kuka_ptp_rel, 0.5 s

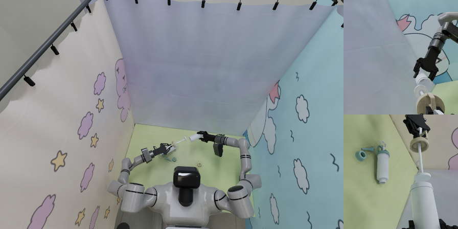R joints 27 100 -79 -63 -91 -71 31, 457 -126 198, 41 76 -50, 48 29 83, 42. L joints -10 -103 107 50 36 69 -30, 372 90 195, 47 -88 -3, -82 -42 -39, 8. Camera -91 44 1321, 55 3 -84, 4 -100 -2

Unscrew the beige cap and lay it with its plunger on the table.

R: PTP_REL {A1 -8.13, A2 5.17, A3 -3.80, A4 -12.24, A5 -8.02, A6 8.96, A7 -18.39}
R: GRIP(28.5)
L: PTP_REL {A1 16.71, A2 -3.03, A3 -6.61, A4 7.80, A5 0.03, A6 -12.94, A7 11.17}
L: GRIP(0.0)
